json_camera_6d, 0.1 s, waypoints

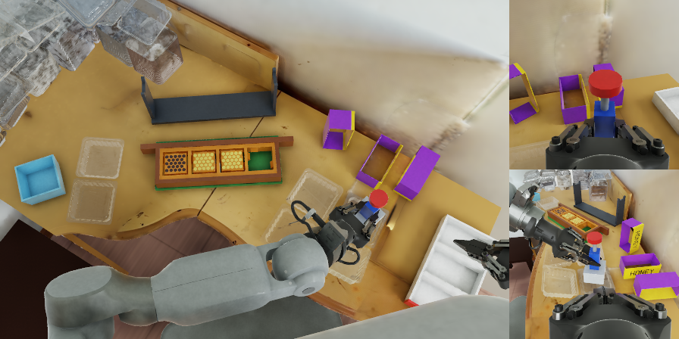R 382 137 895, -62 -24 75, 63 -72 29, 2. L 252 83 1024, 62 -32 72, 67 69 -28, 26. Camera 1083, 0 -37 -93
{"right": {"position": [0.382, 0.137, 0.895], "rotation": [-0.471, -0.647, -0.599, 0.629, -0.723, 0.286], "gripper": 0.002}, "left": {"position": [0.252, 0.083, 1.024], "rotation": [0.404, -0.654, -0.639, 0.672, 0.686, -0.277], "gripper": 0.026}}

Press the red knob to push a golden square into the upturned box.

{"right": {"position": [0.313, 0.092, 0.907], "rotation": [-0.514, -0.649, -0.561, 0.607, -0.737, 0.296], "gripper": 0.001}, "left": {"position": [0.252, 0.082, 1.027], "rotation": [0.415, -0.648, -0.639, 0.661, 0.697, -0.278], "gripper": 0.000}}
